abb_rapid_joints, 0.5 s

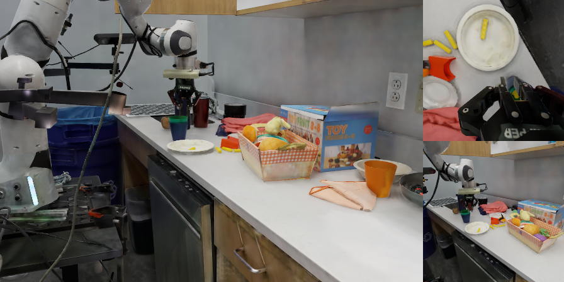R joints 7 24 25 -105 -10 128 -21, 546 329 128, -2 4 -100, -84 54 4, 24. Camera 90 -1118 372, 36 91 -23, 93 -37 0
MoveAbsJ [7.3,23.6,25.3,-105.4,-9.7,127.6,-20.8], vmax, fine, tool0;
g_MoveTo 24.2;

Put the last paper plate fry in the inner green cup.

MoveAbsJ [4.0,19.6,22.4,-117.2,-9.0,136.1,-18.8], vmax, fine, tool0;
g_MoveTo 29.9;
